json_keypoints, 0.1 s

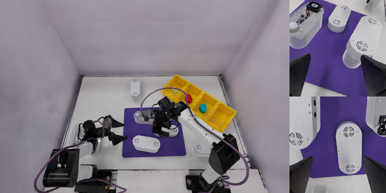R 263 -64 140, 0 43 -90, 100 -5 -2, 86. L 240 151 121, 30 -95 -7, -93 -31 20, 87. Camera -83 6 989, 55 3 -84, 4 -100 -1
{"right": {"points": [262.2, -115.7, 248.0, 209.5, -61.2, 140.9, 315.7, -66.3, 138.8]}, "left": {"points": [204.4, 265.4, 129.9, 190.5, 134.9, 132.3, 289.6, 167.5, 110.5]}}

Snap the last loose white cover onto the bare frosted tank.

{"right": {"points": [278.3, -142.8, 234.9, 222.6, -87.2, 129.5, 330.0, -87.2, 127.5]}, "left": {"points": [238.1, 260.5, 139.3, 227.2, 129.7, 144.6, 327.3, 164.6, 129.2]}}
